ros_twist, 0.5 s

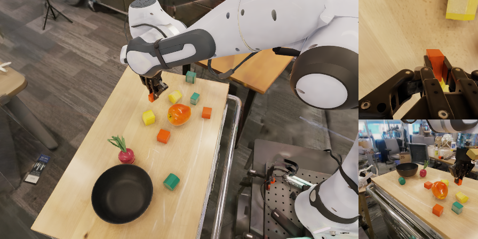R 627 -217 60, 0 2 -100, -88 47 1, 19. Camera 384 329 722, 15 -57 -81, -97 -26 0

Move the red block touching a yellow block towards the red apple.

twist: {linear: {x: -0.012, y: 0.006, z: -0.035}, angular: {x: 0.00, y: -0.01, z: -0.01}}
gripper: {position: 0.000}
